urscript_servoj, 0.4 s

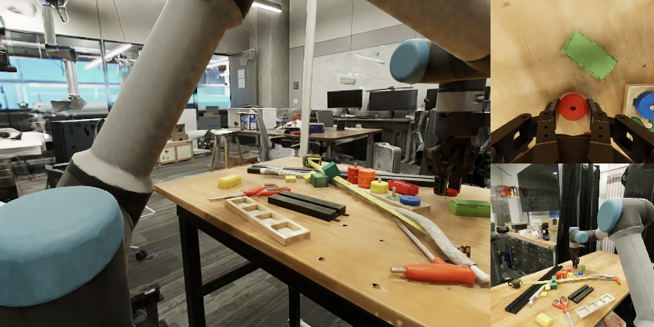R joints -202 -59 80 -110 -90 88, 682 -134 38, -1 0 -100, -94 35 1, 33. Camera -15 -306 218, 62 76 -21, 77 -64 -2
servoj([-3.5296, -1.0316, 1.3956, -1.9259, -1.5732, 1.5359])
rq_move(156)

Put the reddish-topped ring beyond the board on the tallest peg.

servoj([-3.4851, -1.1059, 1.3564, -1.8189, -1.5731, 1.5801])
rq_move(255)
